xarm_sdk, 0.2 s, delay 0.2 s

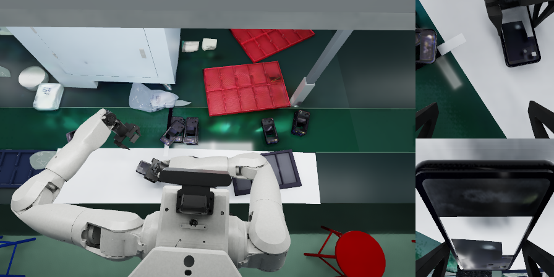R 326 286 69, 15 45 -88, -95 32 1, 72. L 446 368 200, -19 -37 -91, -87 50 -2, 89. Camera 21 -26 1413, 36 1 -93, 6 -100 2
right.set_servo_cartesian([325.9, 285.9, 69.0, 179.6, 28.2, -108.8])
right.set_gripper_position(683)
left.set_servo_cartesian([445.9, 368.1, 200.2, -178.7, -24.8, -120.4])
left.set_gripper_position(843)

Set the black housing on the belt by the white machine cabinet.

right.set_servo_cartesian([369.5, 245.5, 101.8, 180.1, 35.6, -114.5])
right.set_gripper_position(588)
left.set_servo_cartesian([442.9, 307.1, 194.9, -177.9, -24.8, -121.0])
